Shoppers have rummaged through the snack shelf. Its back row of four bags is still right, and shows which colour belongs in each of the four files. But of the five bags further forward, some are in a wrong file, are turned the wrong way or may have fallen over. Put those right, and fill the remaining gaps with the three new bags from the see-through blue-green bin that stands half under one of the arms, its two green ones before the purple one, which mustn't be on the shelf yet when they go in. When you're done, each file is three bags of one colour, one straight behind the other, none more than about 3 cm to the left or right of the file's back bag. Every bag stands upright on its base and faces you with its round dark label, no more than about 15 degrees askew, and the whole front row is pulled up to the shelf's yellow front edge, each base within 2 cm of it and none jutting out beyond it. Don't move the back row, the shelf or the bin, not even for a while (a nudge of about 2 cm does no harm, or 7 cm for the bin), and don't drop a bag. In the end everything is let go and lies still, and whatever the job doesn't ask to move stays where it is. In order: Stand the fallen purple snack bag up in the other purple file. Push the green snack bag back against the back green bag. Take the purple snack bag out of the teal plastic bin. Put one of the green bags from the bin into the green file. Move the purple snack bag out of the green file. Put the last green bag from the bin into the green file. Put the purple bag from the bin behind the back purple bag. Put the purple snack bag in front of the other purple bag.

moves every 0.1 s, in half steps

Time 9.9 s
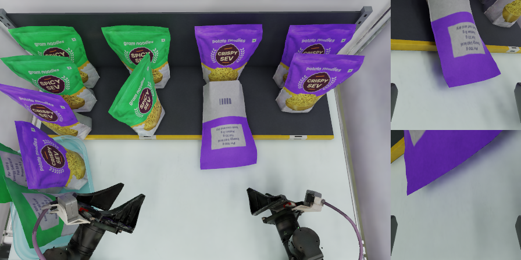C572 R545697269478533592570571491086 L457663267545501589574443464087

R495492512501508512500
R491486523502516524500
R481486540499526539500
R471480552502532551500
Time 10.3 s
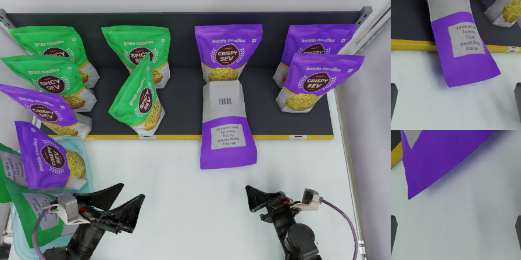C572 R544700271480537591563576483086 L457663267545501589574443464087

R458482564503540563500
R450478572505548573500
R446474573512550573500
R448466574515552572500
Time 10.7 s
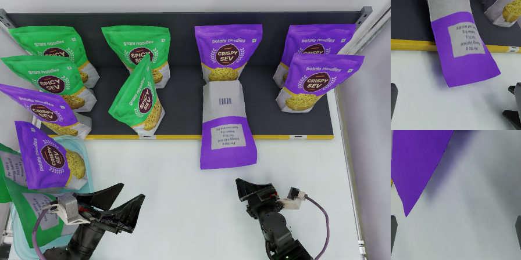C572 R536712275487546588542583463086 L457663267545501589574443464087

R452450573525548568500
R453448571528544563500
R461456559525536554500
R467464549521532546500
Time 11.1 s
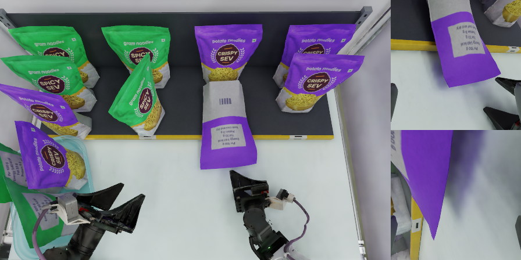C572 R529714281493541591516590460086 L457663267545501589574443464087

R473466540518524533500
R476476528514516523500
R485476522512512516500
R490476519511508512500
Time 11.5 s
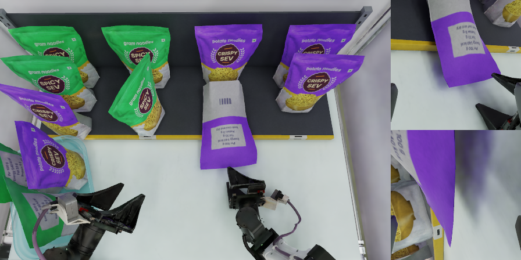C572 R527714283495538592505592462086 L457663267545501589574443464087

R494476518510506508500
R494476516510506506500
R494476516509506504500
R494476516509506504500
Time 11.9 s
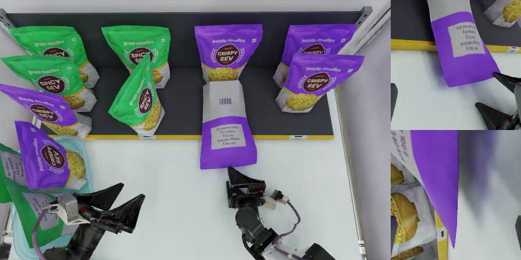C572 R527713284496537593504593463086 L457663267545501589574443464087

R493478514507504504500
R496486509
R499494502
hold
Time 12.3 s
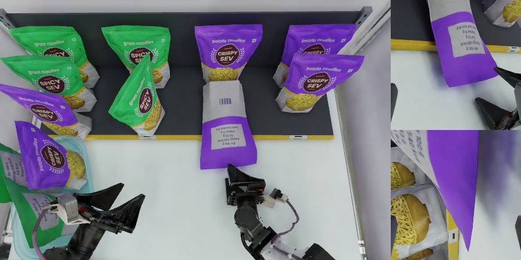C572 R526711285497534594501594466086 L457663267545501589574443464087

hold
hold
R500500516501502498500
R500498533505508497500
R500500549509512496500
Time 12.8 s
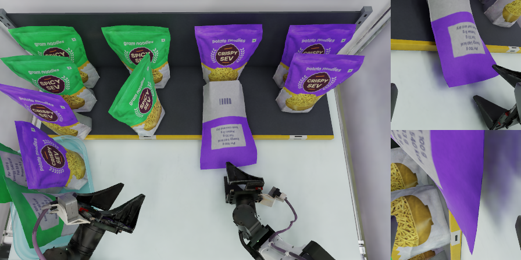C572 R525711287498533594501594467086 L457663267545501589574443464087

R502500559511516495500
R511502563511518493500
R516500566513520493500
R519500563513520493500
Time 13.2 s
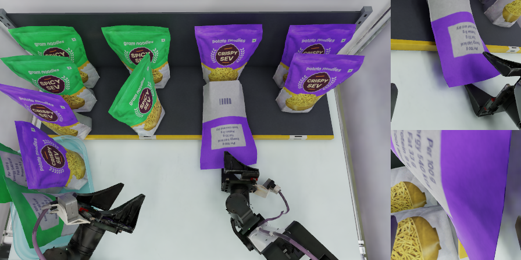C572 R524712297506528596499596472086 L457663267545501589574443464087

R522506558513520493500
R522492540511514493500
R520476524511510495500
R516450508516506496500
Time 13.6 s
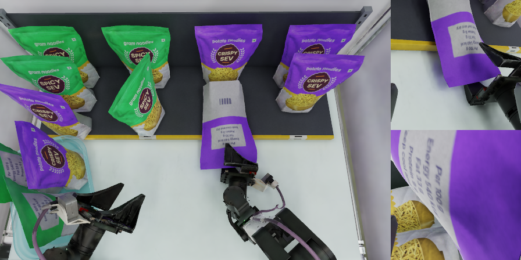C572 R525712302512523597499597477086 L457663267545501589574443464087

R515432503522504497500
R513422501524502498500
R512422497524502498500
R513444495516502498500
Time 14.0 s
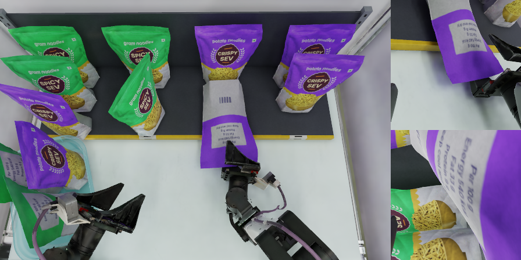C572 R526703304513514598498599486086 L457663267545501589574443464087

R513462495512502497500
R513476495505500497500
R511482493
R511484493
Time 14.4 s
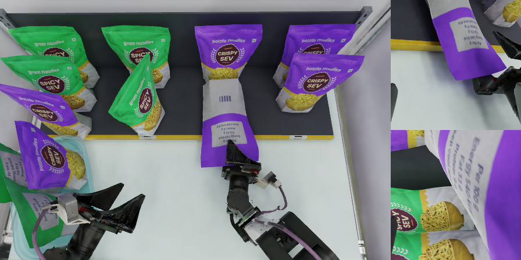C572 R526701304514512598499599488086 L457663267545501589574443464087

R509486494
R507488494
R503492497
R502494500
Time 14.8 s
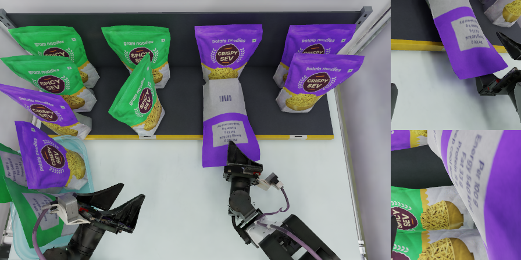C572 R527700302514511598500599489086 L457663267545501589574443464087

R500494502
R499496502
R499496502
R499496502
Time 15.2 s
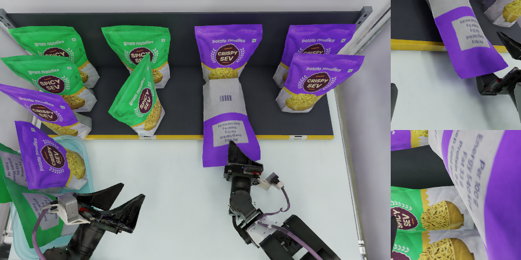C572 R527700303514511598501599489086 L457663267545501589574443464087

R499496502
R498496500
hold
hold
hold
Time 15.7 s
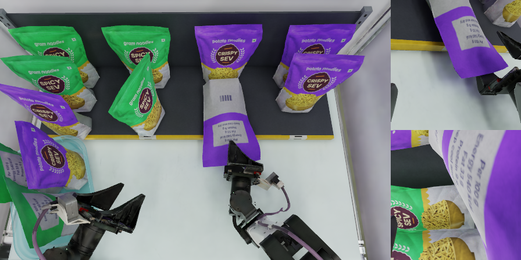C572 R527700303513511598500599489086 L457663267545501589574443464087

R499498502502500501460
R499498502502500501460
R499498504502500501460
R499502506500502500460
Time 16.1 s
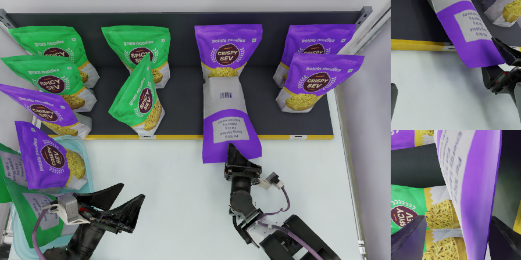C572 R527699303513510599500599490036 L457663267545501589574443464087

R499502506500502500460
R499502506500502500472
R499502506500502500486
R499502506500502500486
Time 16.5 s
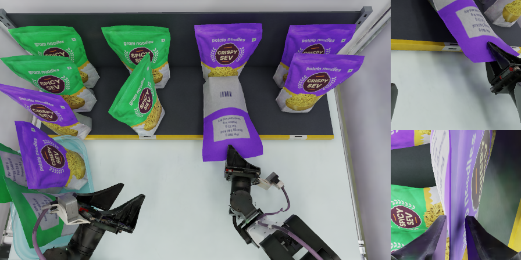C572 R527699303513510599500599490014 L457663267545501589574443464087

R499502506500502500487
R499502506
R500496498495502497490
R502492489492502494490
R505478476487502491490
R506464466487500489490
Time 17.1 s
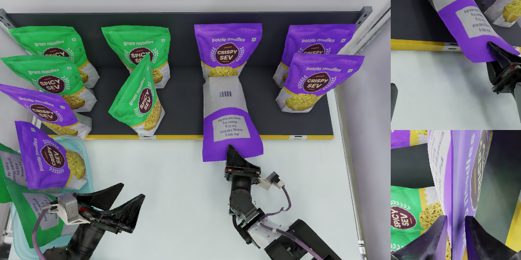C572 R527698302514513598503599486013 L457663267545501589574443464087

R515462461482500486490
R519466458479498482490
R525468459475496481490
R527468460473494482490
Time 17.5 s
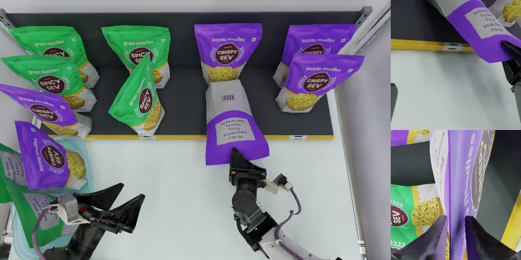C572 R529692298514520597509597478013 L457663267545501589574443464087

R527462469471492482490
R525458477470492485490
R531450484470492487490
R534446486470494489490
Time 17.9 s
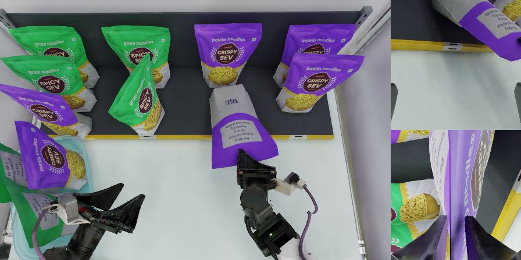C572 R534684295512534593517592465013 L457663267545501589574443464087

R536442485475494492490
R534440486478496493490
R530440489485496497490
R527438491490498500490
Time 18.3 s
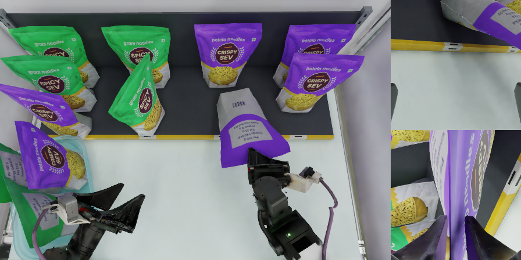C572 R540677294513545588521586453013 L457663267545501589574443464087

R519440495
R515436501505500505490
R505444503510500506490
R501448504512500507490
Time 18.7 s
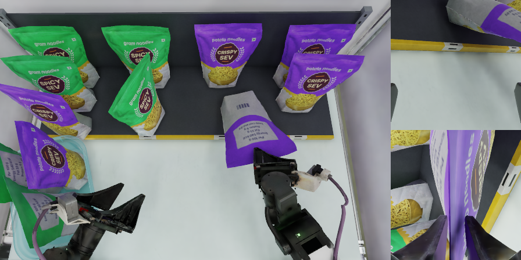C572 R542675293513549586522583449013 L457663267545501589574443464087

R497450505514500507490
R497452505514500507490
R498452507514500507490
R498452507514500507490
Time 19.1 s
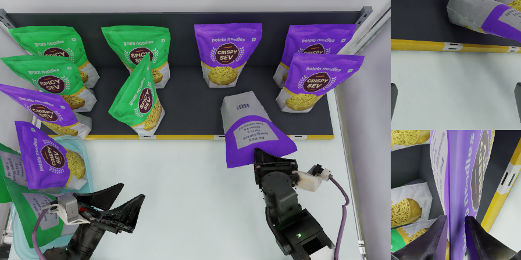C572 R542675293513549586522583449013 L457663267545501589574443464087

R498454507514500507490
R496456509514502507490
R496464509512502507490
R496474509510502506490
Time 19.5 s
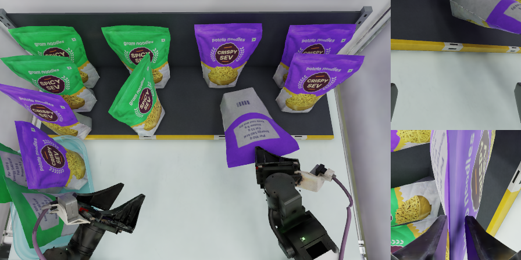C572 R542670293512547588521585452013 L457663267545501589574443464087

R498488507507502504490
R499494506505502503490
R499494504
R501498504
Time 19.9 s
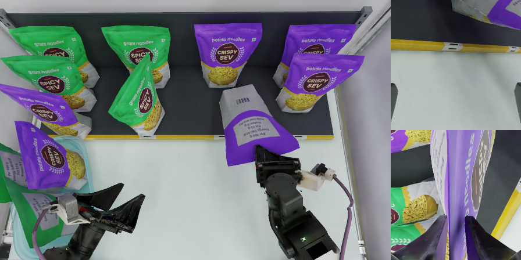C572 R542669294512545589521586454013 L457663267545501589574443464087

hold
hold
R502504500
R502506500
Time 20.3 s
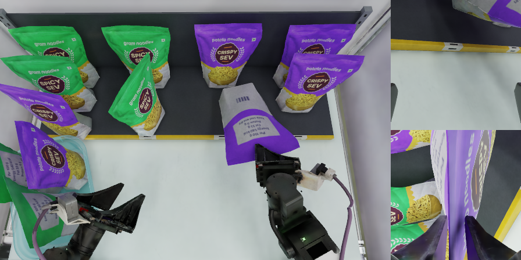C572 R542668294511544589520587454013 L457663267545501589574443464087

R502506500
R502506500
R502506500
R502506500
R501506498
R500506498
R500506498
R500506498
R502506500
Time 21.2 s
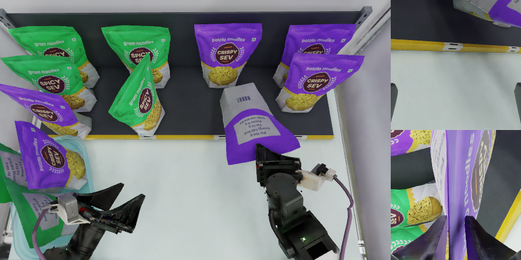C572 R542668294512544589519587454013 L457663267545501589574443464087

R502506500
R508510490489498497490
R514514480478496495490
R529502468466494494490
R542484459458494496490
R554460450451494500490
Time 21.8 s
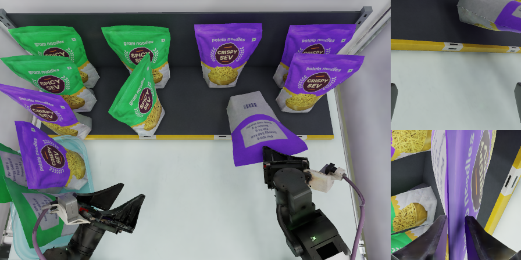C572 R548666292515554583519581444013 L457663267545501589574443464087

R560454440443494502490
R570462432433494502490
R575482426424496500490
R583504435419500499490
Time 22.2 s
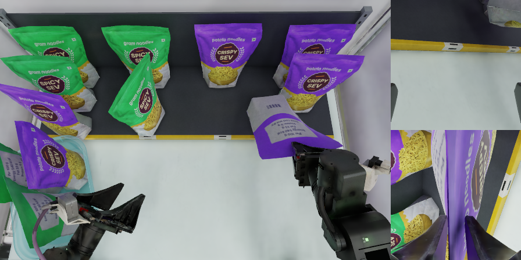C572 R562651290519567571513570430013 L457663267545501589574443464087

R590516445418504501490
R593524475427508503490
R596524504437510505490
R576524523452506507490
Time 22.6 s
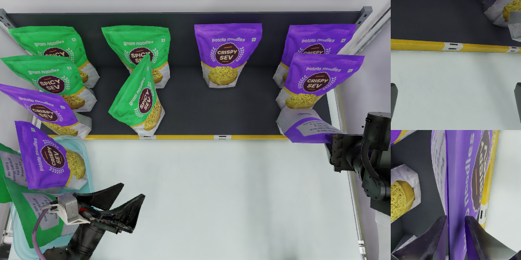C572 R581649295528582550503552414013 L457663267545501589574443464087

R554522534465502508490
R517522529474496510490
R493518522480490511490
R480518511482490511490
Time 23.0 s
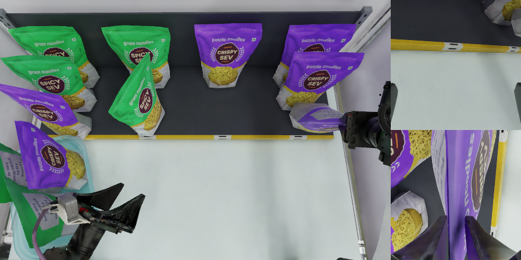C572 R589649304531585544499546411013 L457663267545501589574443464087

R478516510486490510490
R476516504490490511490
R477514499492490510490
R478512495494490510490
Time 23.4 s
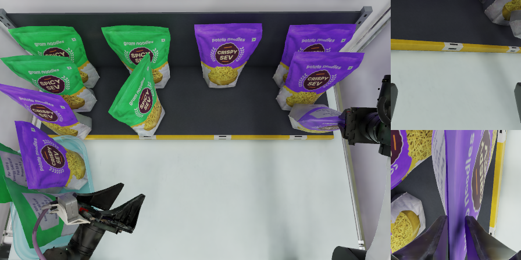C572 R589650306530586542499544410013 L457663267545501589574443464087

R478510495494490510490
R478512495494490510490
R478512495494490510490
R478510495494492510490
R482510494494494508490
R486510495493496506490
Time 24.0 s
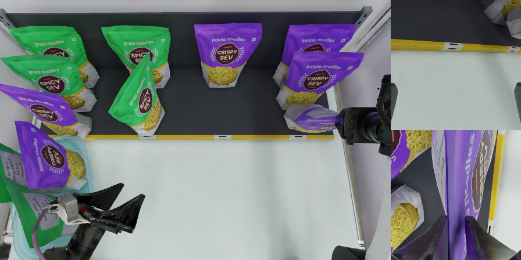C572 R588650306526587542500544410013 L457663267545501589574443464087

R492508494495496503490
R496502491
R498500490
R500500490
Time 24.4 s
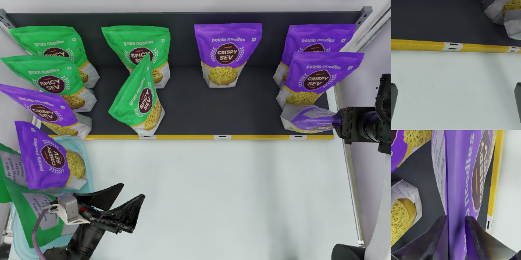C572 R587651306524588542501543410013 L457663267545501589574443464087

R500500490
R500500490
R502500489
R502500491
R502498491
R502498493
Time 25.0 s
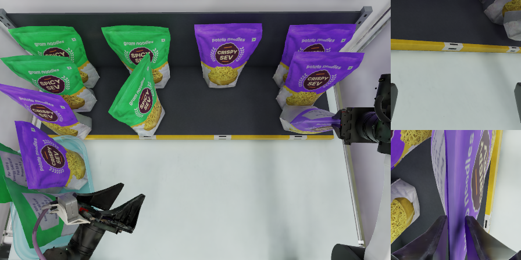C572 R586651306524588541501542409013 L457663267545501589574443464087

R503498495
R503496497
R503496497
R503496497
R504496499
R504496499
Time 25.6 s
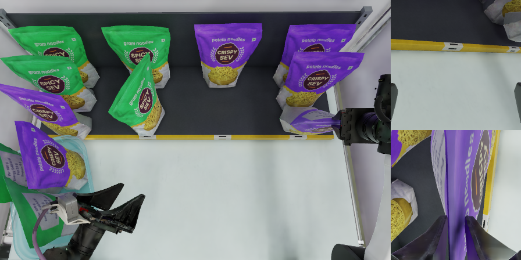C572 R586652305524588540501541409013 L457663267545501589574443464087

R502496500
R502496500
R502496500
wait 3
R499508506498500499490
R501520514496500499490
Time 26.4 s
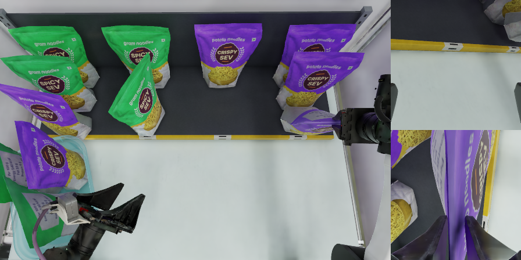C572 R587652305525588540501541409013 L457663267545501589574443464087

R500528518494500499490
R499536523492500500490
R500538525490500500490
R500542525490500500490
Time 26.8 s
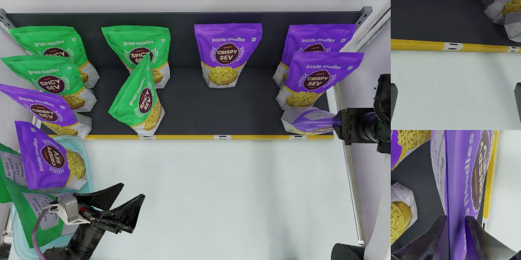C572 R587652306525588540501541409013 L457663267545501589574443464087

R500540525490500502490
R498536519490500502490
R498534517492500502490
R498532517492500502490
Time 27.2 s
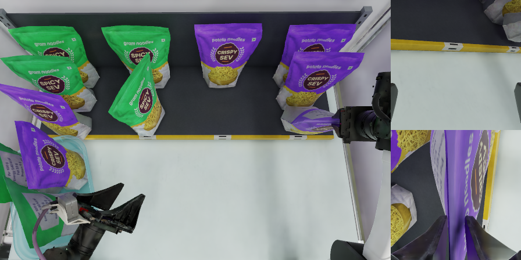C572 R587653307525589539501540408013 L457663267545501589574443464087

R497532515492500502490
R497532515492500502490
R497530515492500502490
R497522511
R498510507
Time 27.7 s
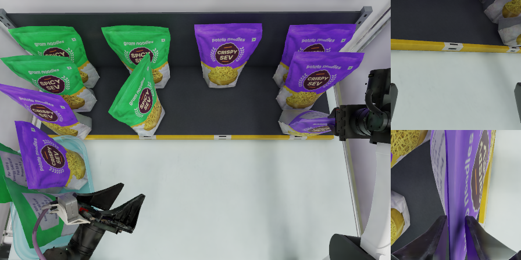C572 R587657308525590535501536407013 L457663267545501589574443464087

hold
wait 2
R500498502502500500540
R501498504502500500540
R502498516506500501540
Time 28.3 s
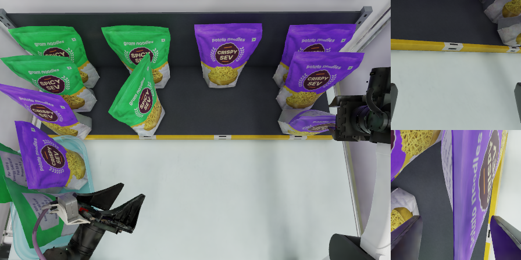C572 R587655311525588540501541409051 L457663267545501589574443464087

R500506518505500503536
R501512537511498503532
R501514555515498504520
R502518567520496505500
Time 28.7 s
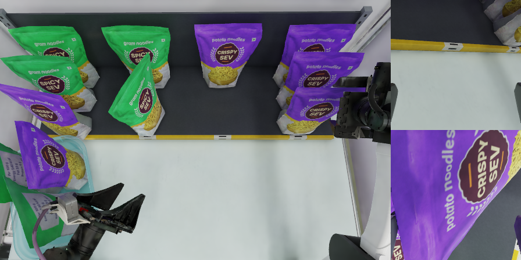C572 R588651319526581552500554416084 L457663267545501589574443464087

R501522572520496507500
R500522558518494508500
R498512544518494508500
R493494498516494506500
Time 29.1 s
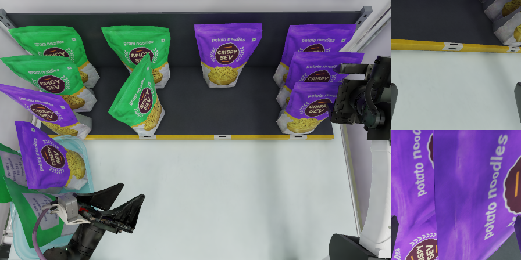C572 R588651330525573563501565424084 L457663267545501589574443464087

R489468453516494506500
R488454400512496505500
R491448368509496504500
R492474356
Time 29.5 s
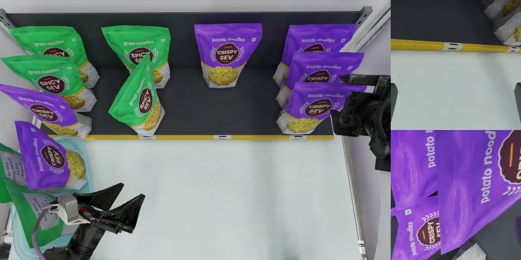C572 R586641317523566571500573432084 L457663267545501589574443464087

R492512358493496504500
R489544379486496503500
R489560396483494504500
R491560420482494502500
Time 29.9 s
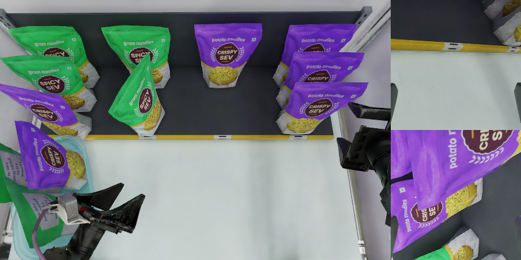C572 R585638299524564573499575434084 L457663267545501589574443464087

R493556436484494502500
R494552456484494502500
R495552472482494502500
R498550484482494502500
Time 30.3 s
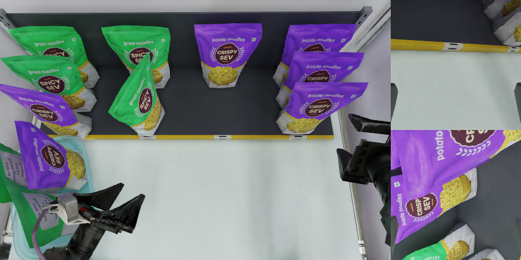C572 R584639294524564573499576435084 L457663267545501589574443464087

R499550488482494502500
R499550488482494500500
R499552488482494500500
R499546488484494502500
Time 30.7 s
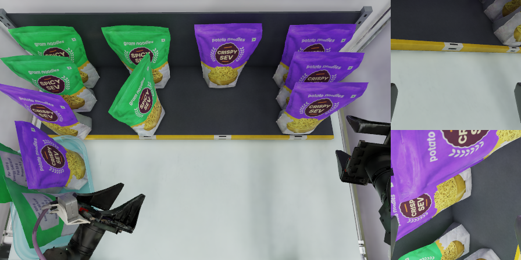C572 R584641293523566572500574433084 L457663267545501589574443464087

R498536490486496501500
R498520492490498502500
R497512495494498501500
R497508497
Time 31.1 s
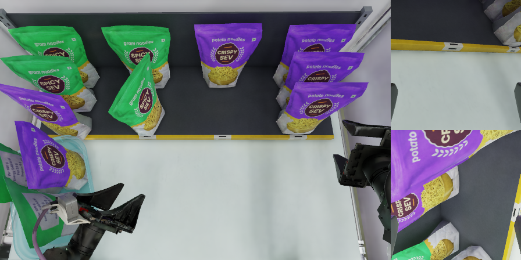C572 R584644292521569569500571430084 L457663267545501589574443464087

R500504498
hold
hold
hold
L495504512496496515500
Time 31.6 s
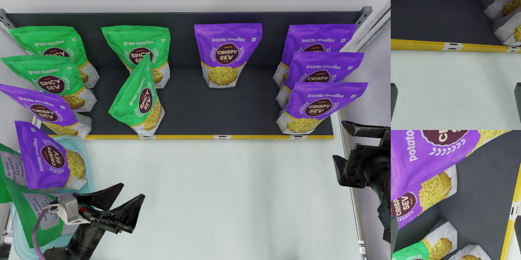C572 R584645292521569569501571429084 L457663267545501589574443464087

L491510521489494531500
L486500543482490554500
L479482559480488569500
L474462580479490583500
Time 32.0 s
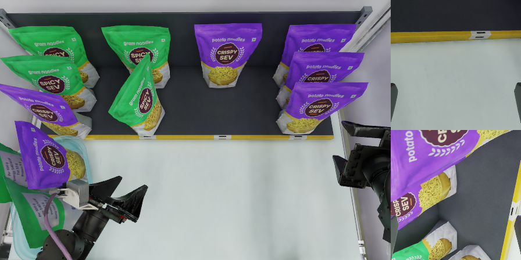C572 R584645292521569569500570429084 L458662274540519589586458470087

L468458590476492594500
L466454597476498598500
L465454595475502599500
L464458589475506592500
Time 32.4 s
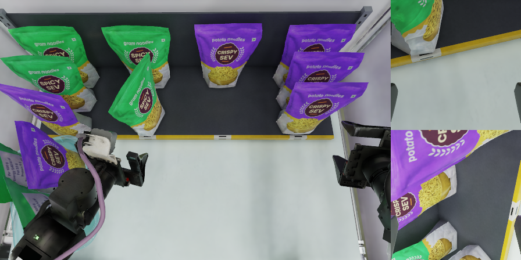C572 R584645292521569569500570429084 L457653292526544586596495473087

L465450587478510588500
L469460584480512577500
L470472581482512568500
L474484570483512556500
